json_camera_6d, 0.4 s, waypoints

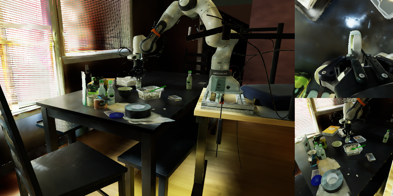R -71 -144 1677, -1 96 28, 99 4 -12, 17. Camera 427, 0 -96 -27
{"arm": {"position": [-0.071, -0.144, 1.677], "rotation": [0.128, -0.275, 0.953, 0.992, 0.045, -0.120], "gripper": 0.017}}

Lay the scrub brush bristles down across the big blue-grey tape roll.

{"arm": {"position": [-0.059, -0.186, 1.564], "rotation": [0.131, -0.268, 0.954, 0.991, 0.029, -0.128], "gripper": 0.000}}
